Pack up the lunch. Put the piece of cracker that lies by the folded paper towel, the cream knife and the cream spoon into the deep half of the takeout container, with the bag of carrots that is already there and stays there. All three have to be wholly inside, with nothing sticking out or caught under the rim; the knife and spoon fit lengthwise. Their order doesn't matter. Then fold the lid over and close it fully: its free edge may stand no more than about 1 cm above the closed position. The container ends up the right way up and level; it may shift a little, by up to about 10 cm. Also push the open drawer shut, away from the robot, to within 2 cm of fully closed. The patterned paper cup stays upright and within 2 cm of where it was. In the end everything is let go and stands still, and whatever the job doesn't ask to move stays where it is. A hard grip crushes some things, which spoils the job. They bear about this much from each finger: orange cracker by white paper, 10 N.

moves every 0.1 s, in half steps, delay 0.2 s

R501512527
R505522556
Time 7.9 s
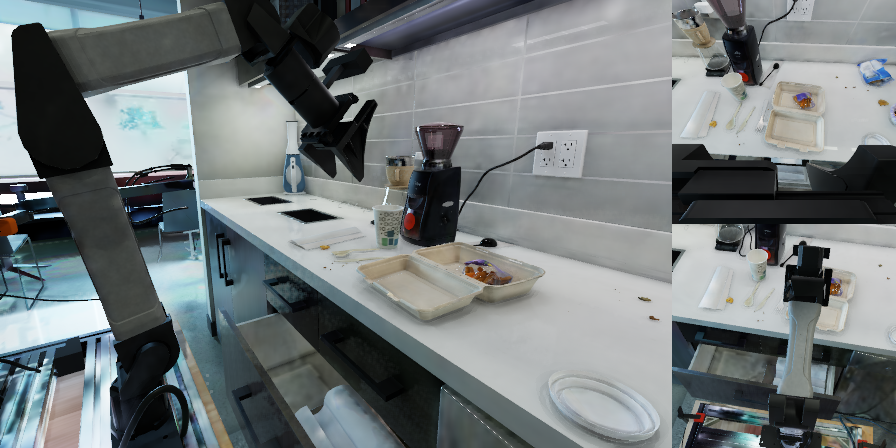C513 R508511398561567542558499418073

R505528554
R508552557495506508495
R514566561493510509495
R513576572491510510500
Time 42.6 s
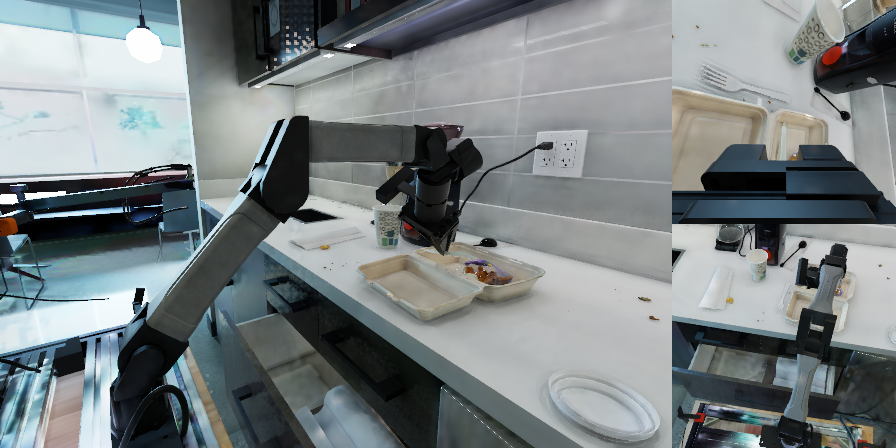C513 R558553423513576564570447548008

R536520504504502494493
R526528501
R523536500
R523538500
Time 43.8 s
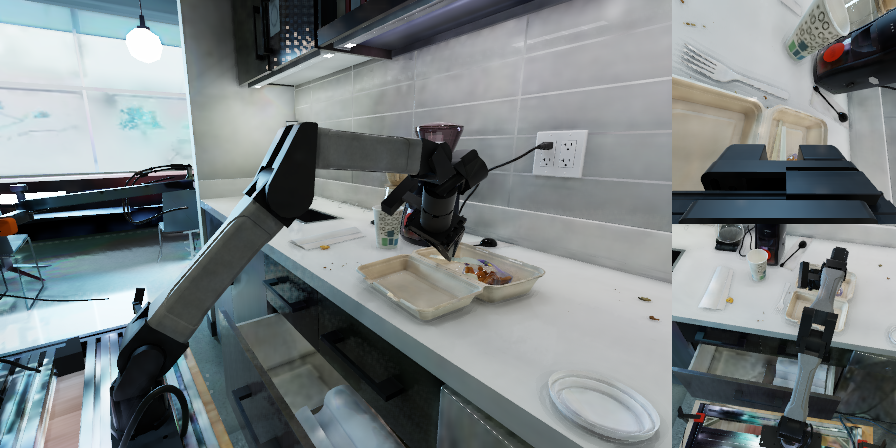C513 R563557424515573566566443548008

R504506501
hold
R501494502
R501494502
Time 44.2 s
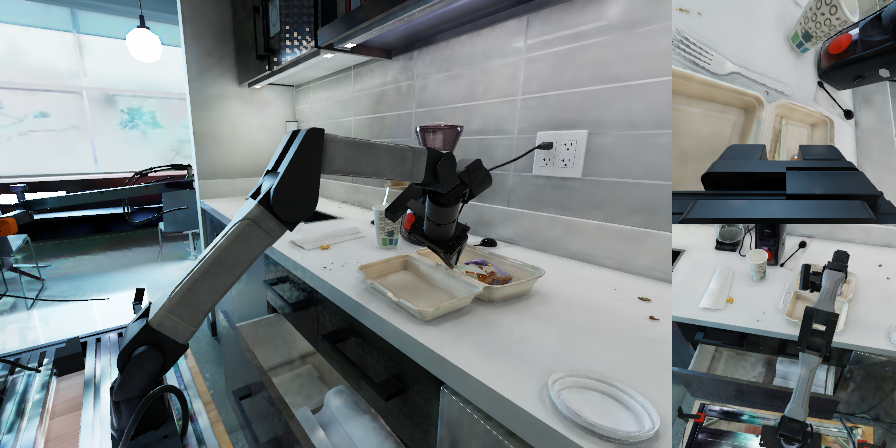C513 R564561423515574566568444548008

R501494502
R498496501
R499494503
R498496501
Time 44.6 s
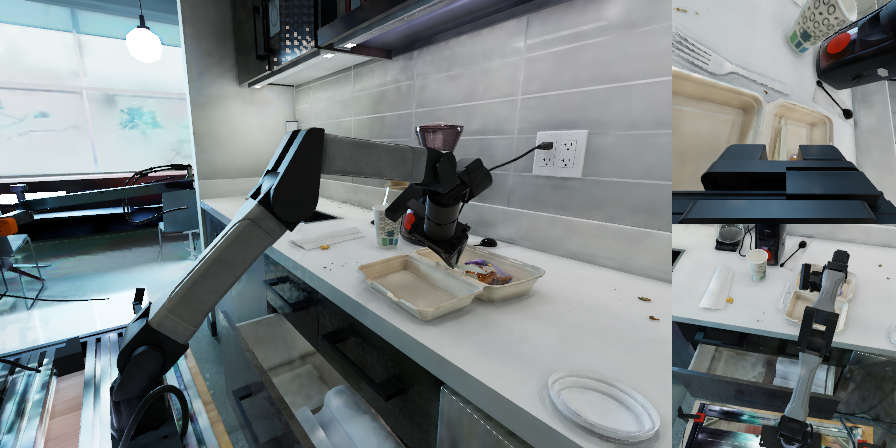C513 R564561424515574566568444547008

R500496500
R500496500
R499496503
R500496500
R500496500
R501496502
R501496502
R500496500
R500496500
R500496500
R500496500
R500496500499500498514
R500496500499500498512
R500496500500500500511
hold
R501496502
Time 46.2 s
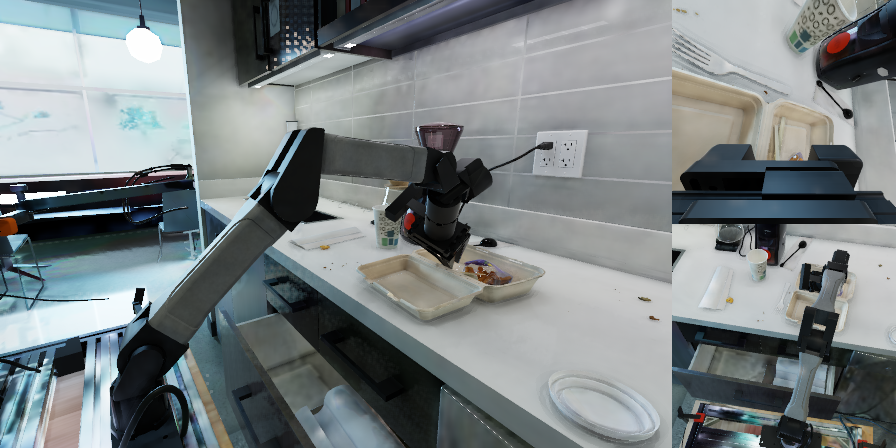C513 R564561424515574566568444547023

hold
R500496500
R496472499
R489450500
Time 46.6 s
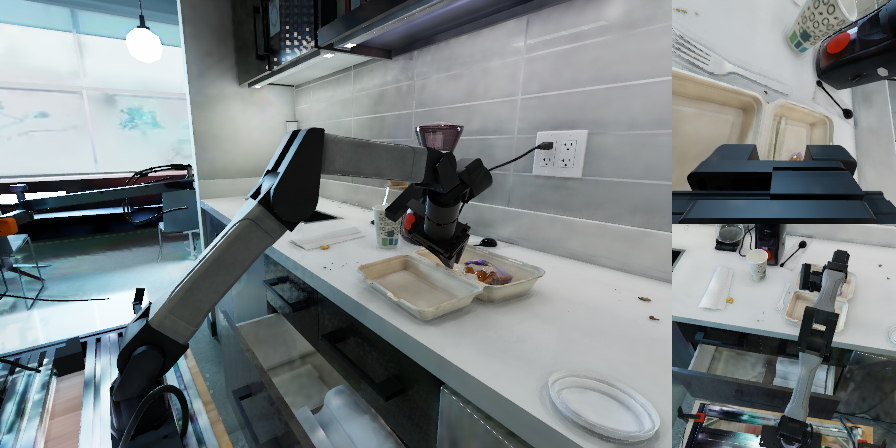C513 R564561424515574566568444547018

R481418507502502499500
R473402512505504502500
R458412524507508508506
R445432537507508512506
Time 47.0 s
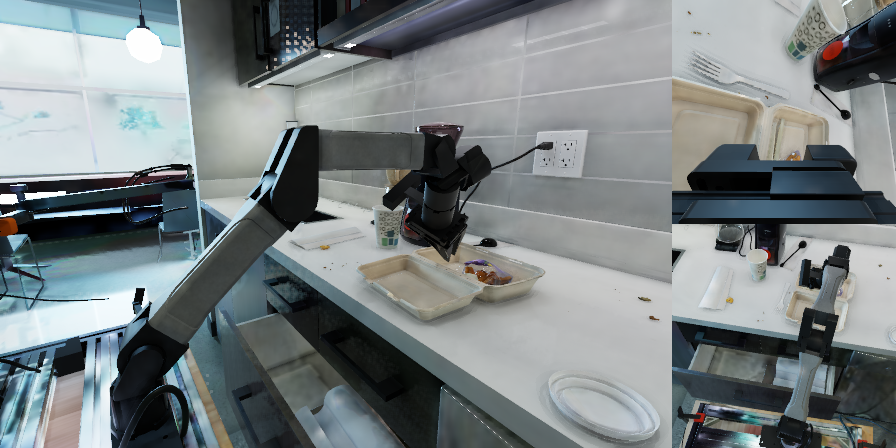C513 R561553422513575565570447547018

R433456539505508519500
R428460543507510519505
R427468544509510518505
R419472540509512520500
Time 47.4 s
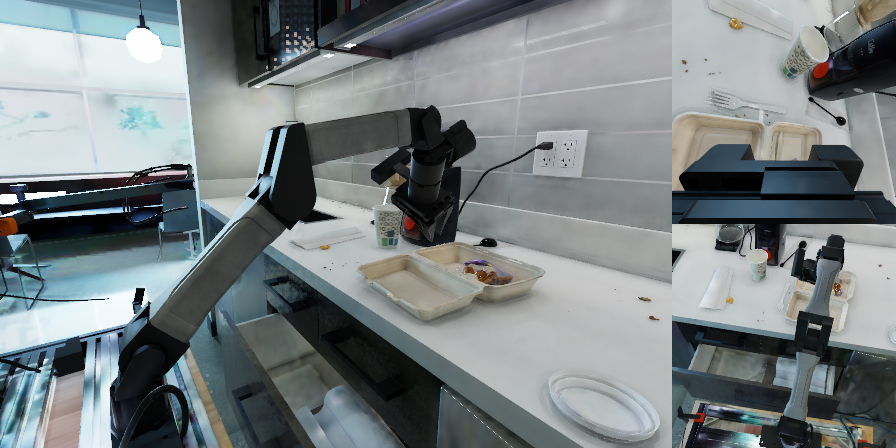C513 R553545427509575566575452544024

R415478542508512523506
R414486544508512523506
R413494547507512525500
R433496531505510519500
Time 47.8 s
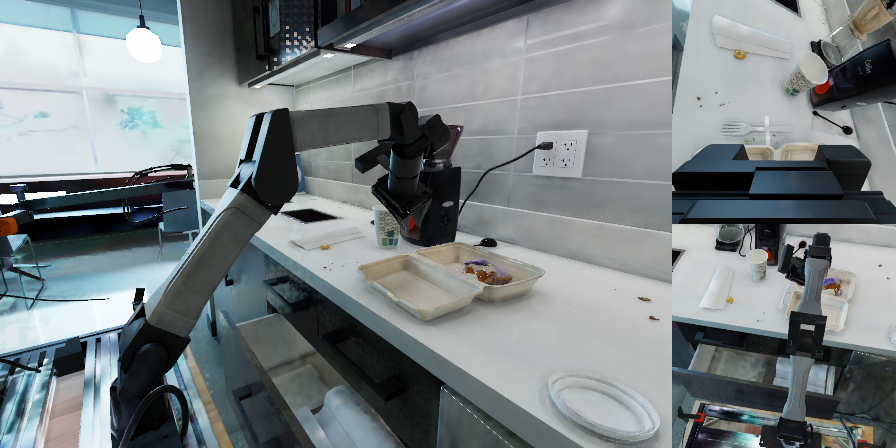C513 R542542435506573568582457539033

R433498533505510519505
R433498537506512521505
R423500545506512523500
R436496534505510519500
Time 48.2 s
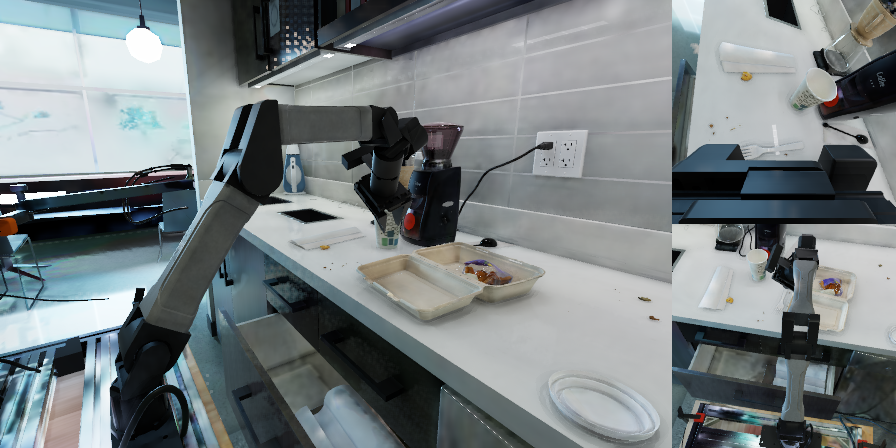C513 R532544442501572569587465535037

R434500535505510519507
R436502540505512519507
R429506545506512523500
R438504533503510520500
